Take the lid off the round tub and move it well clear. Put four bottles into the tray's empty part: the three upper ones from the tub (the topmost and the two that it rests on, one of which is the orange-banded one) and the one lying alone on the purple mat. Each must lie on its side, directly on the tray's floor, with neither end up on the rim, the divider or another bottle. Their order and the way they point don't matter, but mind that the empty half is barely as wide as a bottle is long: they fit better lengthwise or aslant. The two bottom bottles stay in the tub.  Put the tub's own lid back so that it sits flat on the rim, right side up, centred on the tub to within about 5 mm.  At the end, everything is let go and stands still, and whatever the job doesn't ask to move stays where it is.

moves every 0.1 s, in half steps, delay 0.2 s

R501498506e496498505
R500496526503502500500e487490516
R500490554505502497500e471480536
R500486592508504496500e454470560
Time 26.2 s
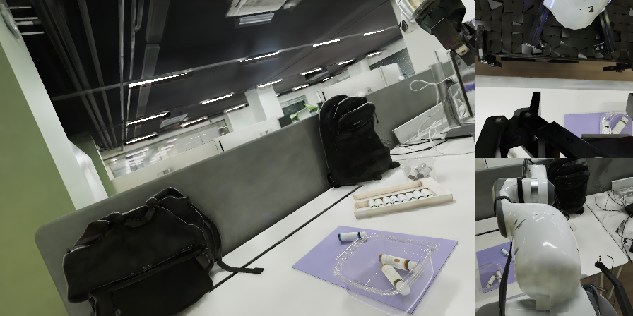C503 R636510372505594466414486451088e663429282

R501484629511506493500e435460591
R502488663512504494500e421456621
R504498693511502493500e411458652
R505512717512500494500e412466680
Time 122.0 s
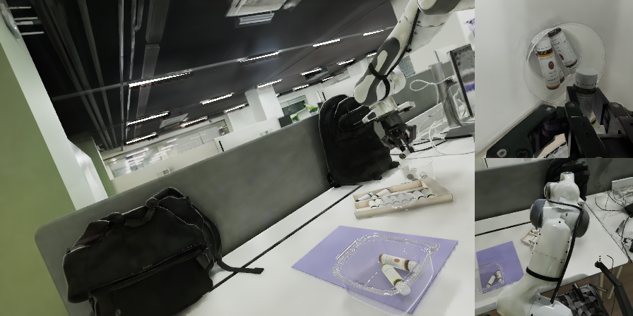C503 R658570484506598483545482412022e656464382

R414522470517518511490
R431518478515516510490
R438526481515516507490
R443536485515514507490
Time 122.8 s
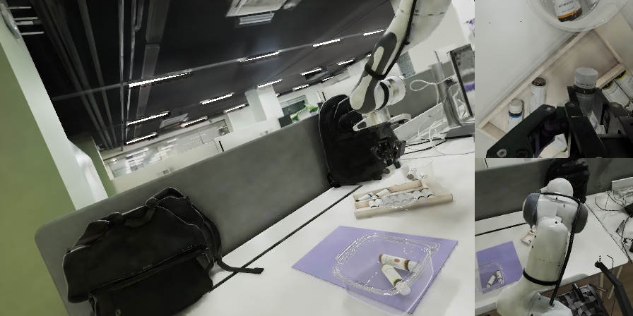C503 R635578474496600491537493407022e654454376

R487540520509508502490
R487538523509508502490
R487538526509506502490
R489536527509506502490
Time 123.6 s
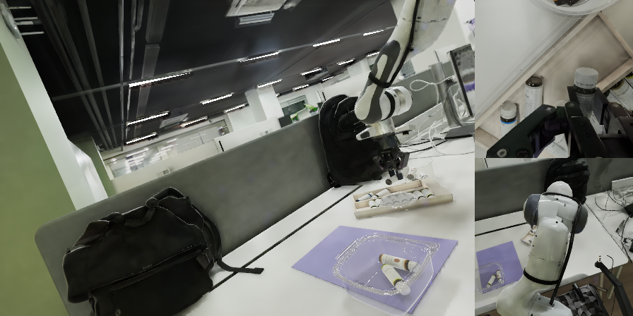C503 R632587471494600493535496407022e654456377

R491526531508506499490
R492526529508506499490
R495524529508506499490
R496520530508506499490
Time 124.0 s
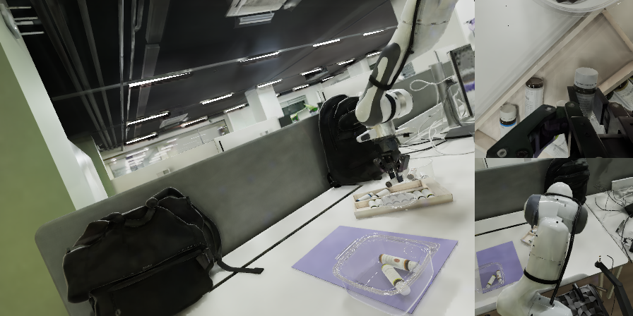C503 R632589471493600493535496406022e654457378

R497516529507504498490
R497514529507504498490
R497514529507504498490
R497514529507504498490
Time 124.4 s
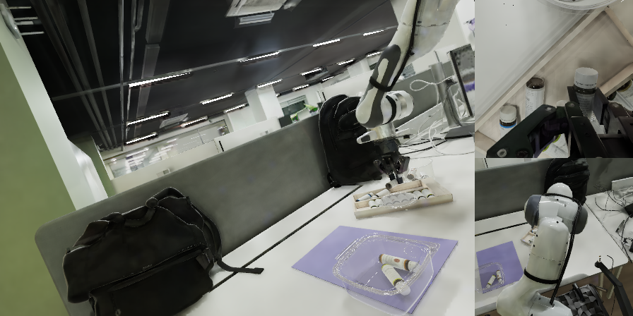C503 R631590471493600494535497406022e654457379

R499512527507504498490
R500510523
R502506517
R501502511
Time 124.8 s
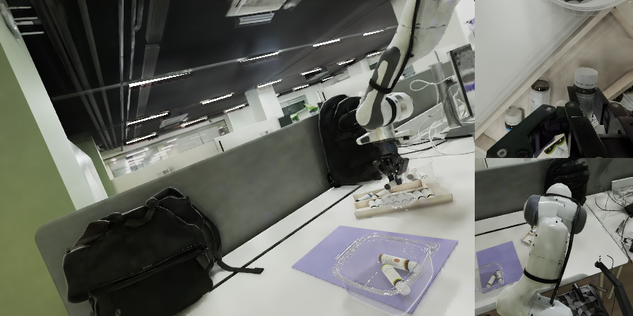C503 R631591473493600496533499406022e653458379

R503498505
R503498503
hold
R503498497
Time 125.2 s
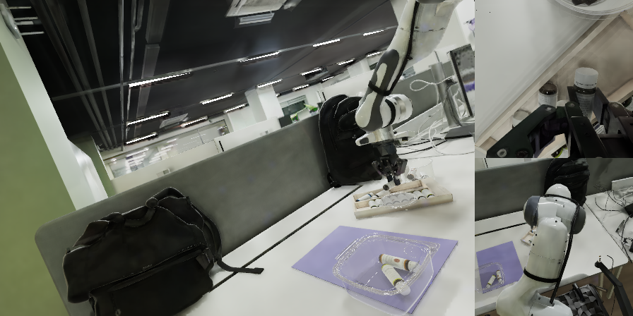C503 R631592475493600497532500405022e653459380

R501500496
R501500496
R501500496
R501500496
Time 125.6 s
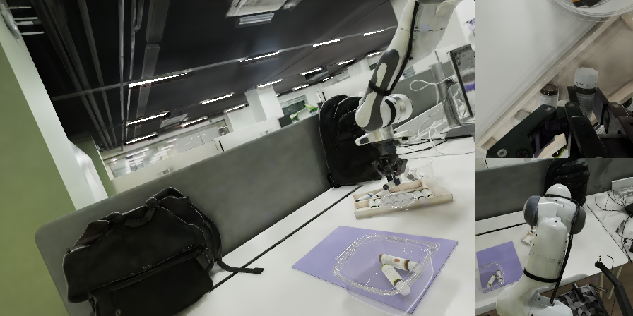C503 R631592475493600498533500405022e653459380

R501500496
R501500496
R499500494
R501500496
R501498496
R501498496
R501498496
R501498496
R499510494
R499520494497500503490
R498528496
R498532499
R500524503
R498520509
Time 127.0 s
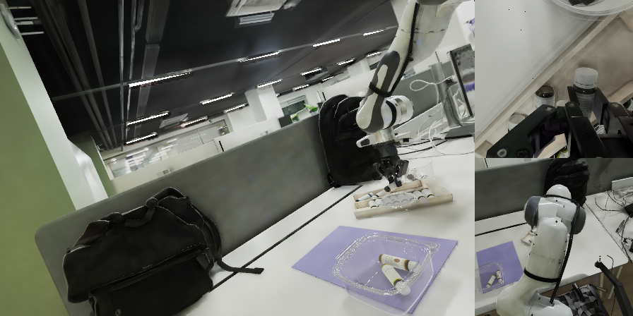C503 R631594473493600496533498405022e653460381

R500518513
R500514516
R499516517
R499520517
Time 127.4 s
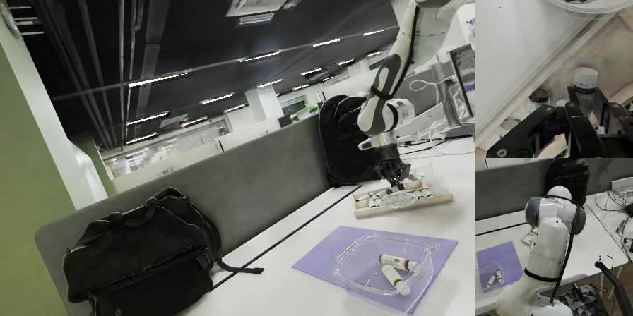C503 R631596472493600494532497405022e653461381

R497522516
R497524516
R499522514
R499520514
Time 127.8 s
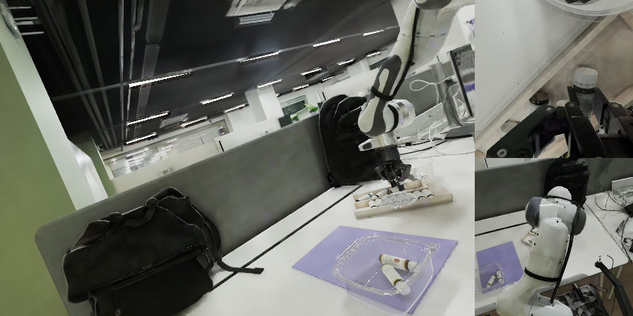C503 R631598472493600495532497405022e653462382

R499516514
R497512516
R497508516
R497506516
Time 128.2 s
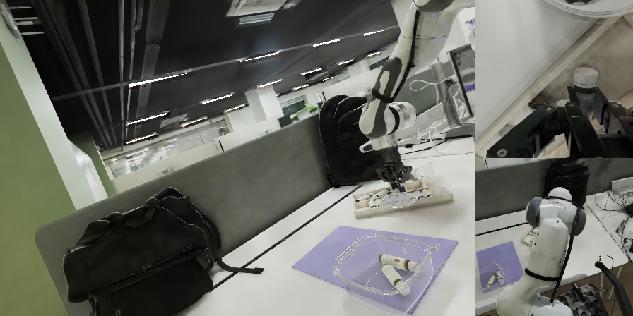C503 R631599472493600494532497405022e654463382

R497506516
R498504512
R498502509
R499500504
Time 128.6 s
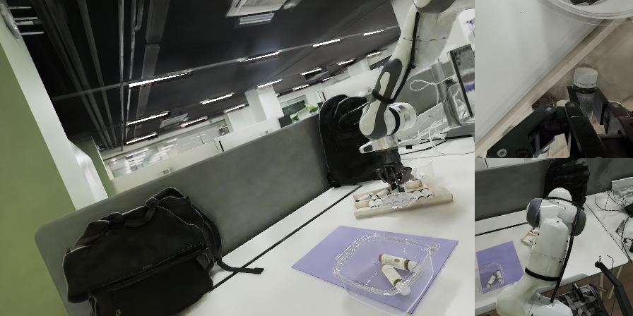C503 R631600473492600496532498405022e654464383

hold
hold
R498498499500498500514
R498498499500498500510
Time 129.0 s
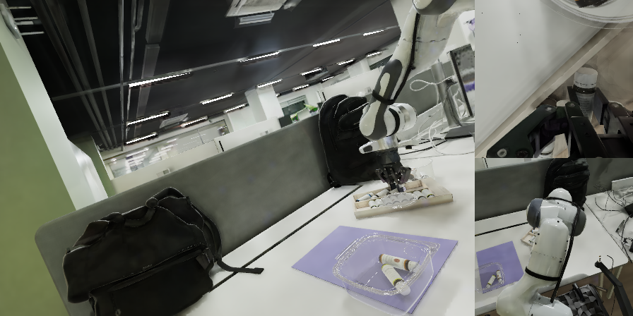C503 R631600474492600496532499405022e654465383

R498498499500500500510
hold
R501478498
R501460498
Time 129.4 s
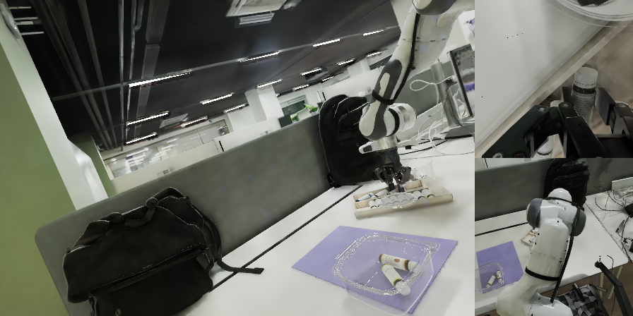C503 R631600474492600497532499405032e654465383

R507432498500498500500
R512408494498496499500
R528386491497492497500
R544372489497488497500
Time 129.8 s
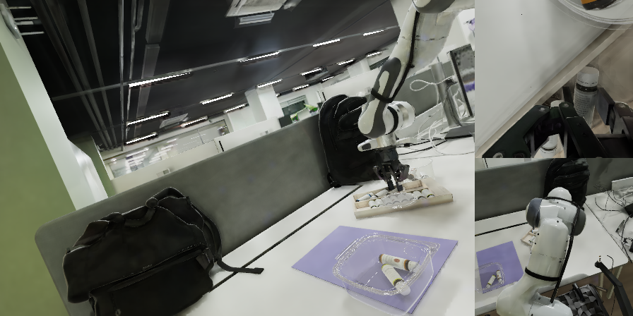C503 R631597476493600498533501405032e653463382

R567396493497478497500
R583426492497470495500
R568462488495474496500
R563488489495474496500
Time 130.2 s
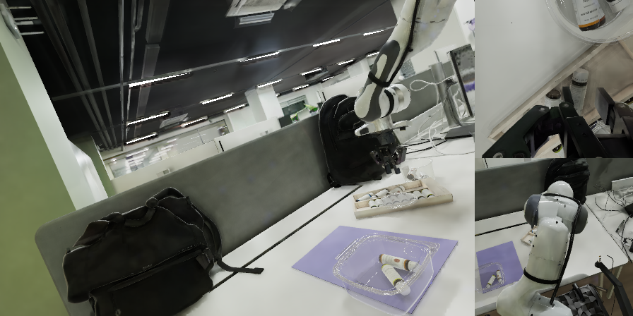C503 R638581479495600500540502408032e654456378

R553498491497476497500
R543500494496480499500
R541500497496482499500
R536502500496484499500
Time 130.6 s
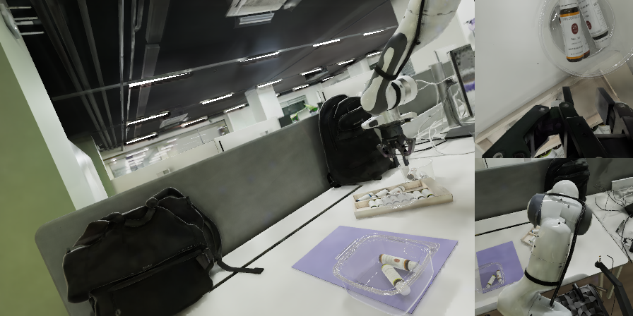C503 R648579480498600500552501414032e657455376

R531502499496486499500
R524504499494490501500
R521502496496492502500
R520502498496494502500
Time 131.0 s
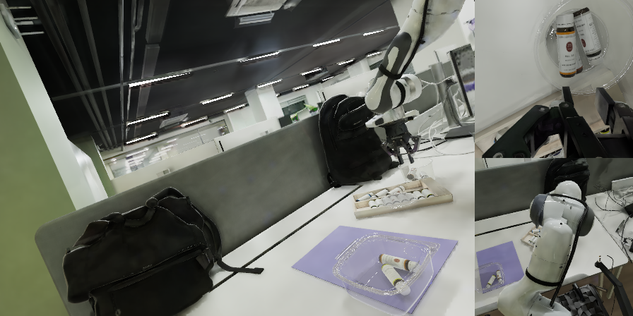C503 R653579481500600501558501419032e659455376

R521502496496494502500
R518502497496494502500
R515502497496494502500
R514502496496494499500
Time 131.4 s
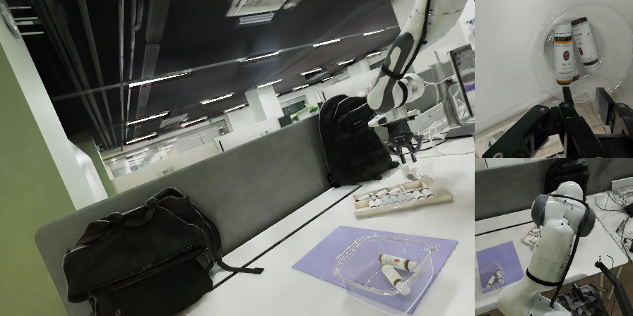C503 R656579482501600501561501421032e660456377

R509502495
R505502494
R503500493
R503500493
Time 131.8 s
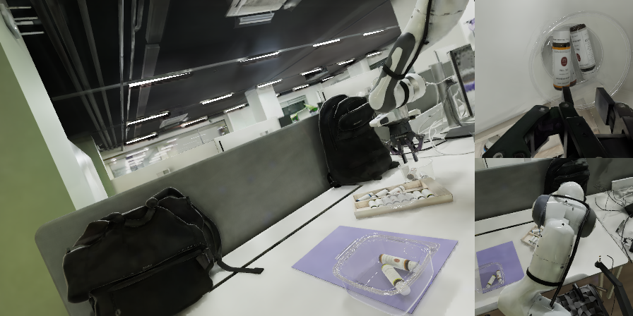C503 R657579482502600501563500423032e661456377

R502500494
R501500496
hold
hold
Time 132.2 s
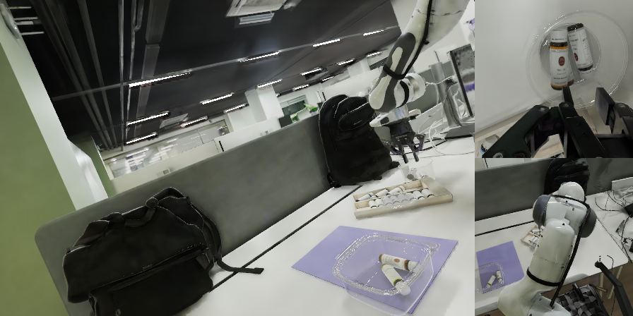C503 R658579481502600500564499423032e661457377

hold
hold
hold
hold
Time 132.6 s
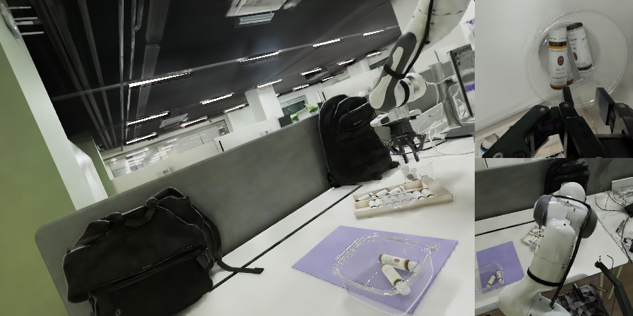C503 R658579481501600499563499423032e662457377

hold
R507512511508498506500
R512526523516496515500
R515536533522496520500
R516544534525496523500
R509546528524498522500
R500542523521498519500
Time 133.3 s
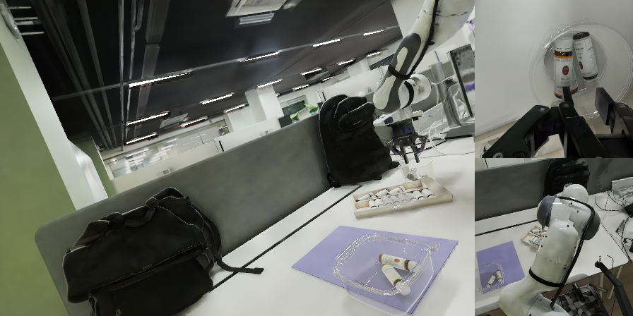C503 R660582484497600505566506425032e665459377

R489536517514500514500
R484530513510500510500
R482520509507502508500
R484516510505502507500
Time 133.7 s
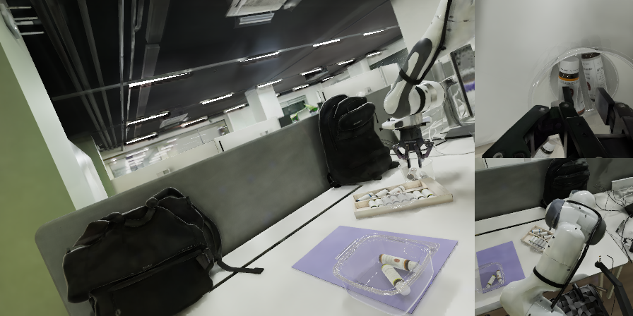C503 R663589488490599512566516427032e671463378

R488514511505502507500
R490512512506502505500
R490514512506504505500
R488518511505504504500
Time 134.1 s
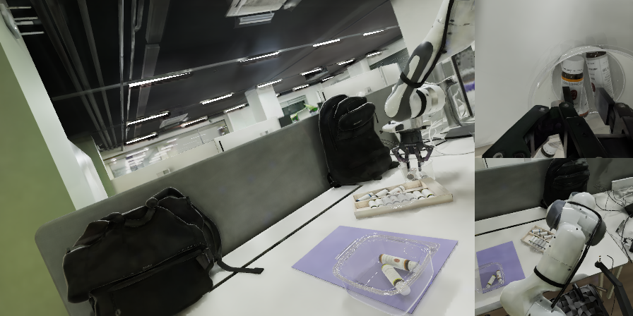C503 R661591488488599513566517427032e671465379

R490520510505504504500
R490522510
R491520508
R491518508
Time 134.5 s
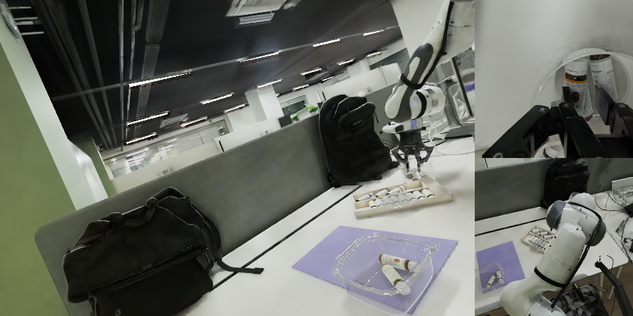C503 R661592489488598513566518427032e672466379

R492510509
R492506509
R494504511
R494502511
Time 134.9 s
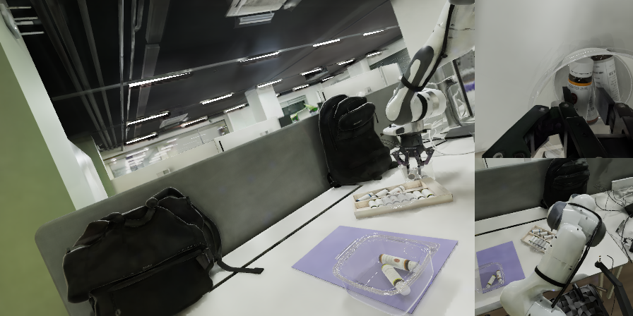C503 R661594488487598513566519427032e672468380

R495502506
R499502504
hold
hold
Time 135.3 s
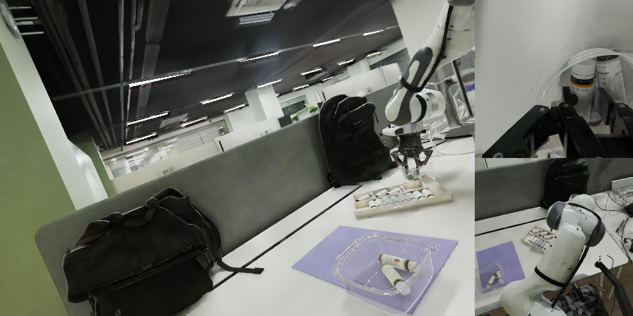C503 R659594490486598515565520427032e671468380

hold
hold
hold
hold
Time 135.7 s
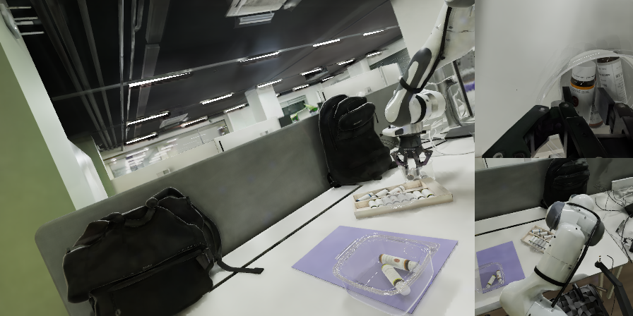C503 R660595490487598515565520426032e671468381

hold
R500498497500500500468
R500498497500500500468
R500498497500500500472
R500498497500500500478
R500498497500500500479
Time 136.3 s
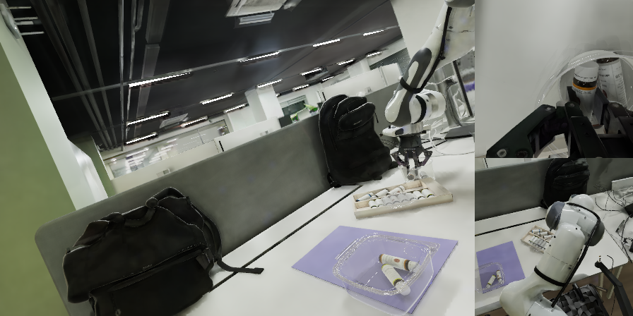C503 R660595490487598515565520427022e671468381

R500498497500500500479
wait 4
R504486495
R506472492
R513446487
R517424483
R515392478
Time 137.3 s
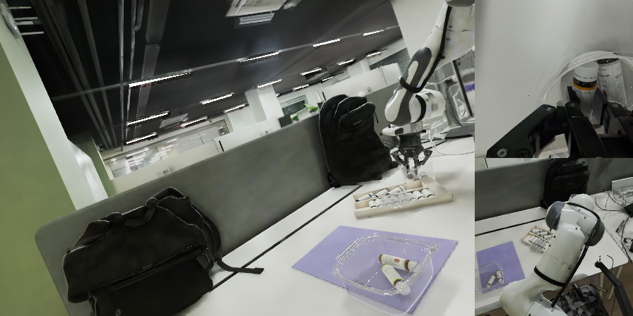C503 R660593490487598516565521427022e671467380

R507368475
R479382455487508500490
R456406437481520498490
R456444439481520498490
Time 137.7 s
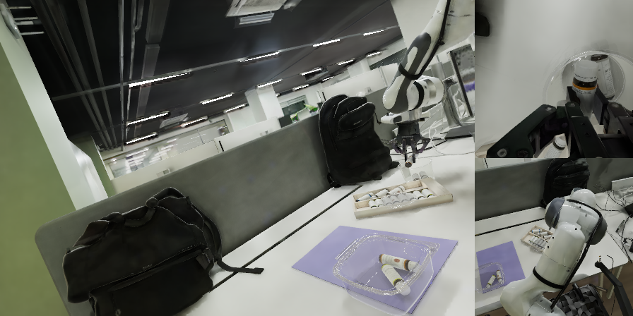C503 R662580491487598518564522427022e670460376

R444478432480528497490
R441500427478534495490
R447510429479534494490
R445518428478540492490
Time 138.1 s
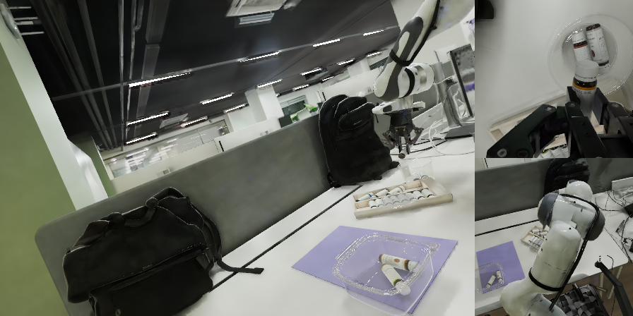C503 R655570485489599512558517420022e666451371

R447524429476544491490
R463516444481536492490
R472530455485526493490
R480538461489518494490
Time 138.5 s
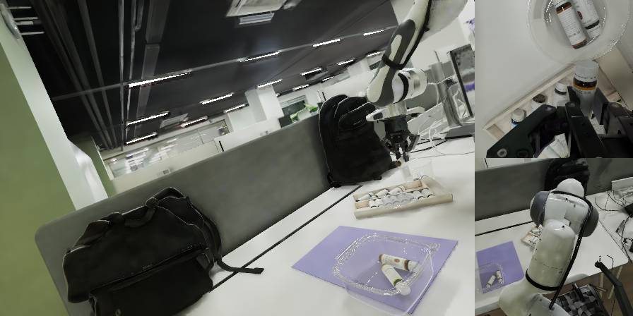C503 R646575476492600504544508410022e661449371

R491534470491514495490
R493540479494512495490
R493542492495510496490
R496542499498510496490
